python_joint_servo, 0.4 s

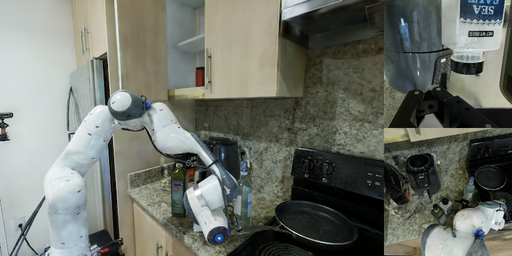R joints 2 33 -46 -128 95 69 -154, 523 -104 159, 55 83 -8, -83 55 0, 76. Camera -33 -740 562, 61 78 -13, 79 -62 -1
arm.servo_j([0.040, 0.577, -0.808, -2.235, 1.655, 1.210, -2.686])
arm.gripper.move(0.076)

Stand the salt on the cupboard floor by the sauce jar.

arm.servo_j([0.117, 0.559, -0.753, -2.242, 1.750, 1.297, -2.661])
